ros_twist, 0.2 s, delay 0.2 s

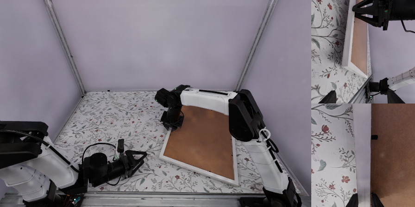R 331 -53 61, 13 8 -99, -30 -95 -11, 15. L 143 71 98, 51 -84 -19, -6 -26 96, 60. Camera -179 3 650, 77 2 -63, 2 -100 -2

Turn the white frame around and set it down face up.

right_twist: {linear: {x: -0.002, y: -0.010, z: -0.049}, angular: {x: -0.13, y: 0.06, z: 0.01}}
right_gripper: {position: 0.000}
left_twist: {linear: {x: 0.037, y: -0.059, z: -0.015}, angular: {x: -0.02, y: -0.03, z: -0.01}}
left_gripper: {position: 0.060}
